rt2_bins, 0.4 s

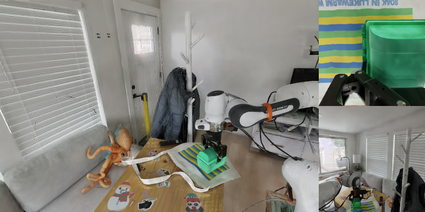R 383 -97 76, -3 1 -100, -87 50 3, 78. Camera 262 575 629, 50 -79 -37, -86 -51 -6

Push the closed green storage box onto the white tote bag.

0 128 127 120 128 128 128 146
